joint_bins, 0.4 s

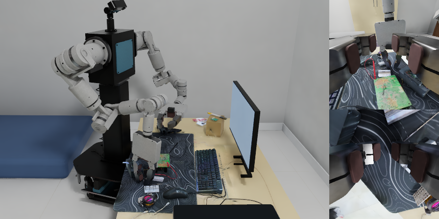R joints 117 -111 -76 -86 153 -114 93, 335 -342 12, -10 1 -99, 95 -30 -10, 34. L joints -101 -65 148 -101 -110 29 90, 375 -120 258, 8 -99 -8, -100 -7 -4, 45. Camera 940 -1678 962, -32 88 -34, 94 34 0

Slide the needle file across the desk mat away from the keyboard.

124 129 127 123 130 126 130 87 128 128 128 128 128 128 128 114
